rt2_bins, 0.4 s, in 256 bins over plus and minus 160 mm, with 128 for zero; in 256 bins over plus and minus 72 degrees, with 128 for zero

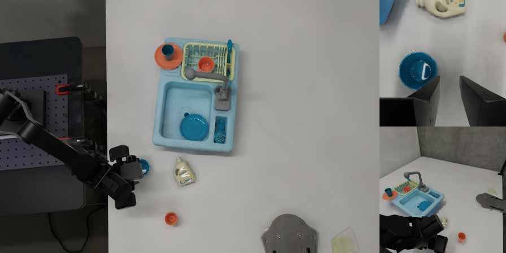R 348 -236 98, 43 -3 -90, 11 -99 9, 20. Camera 519 -348 1207, 1 24 -97, 100 -8 -1

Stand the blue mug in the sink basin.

0 134 132 118 139 144 128 197
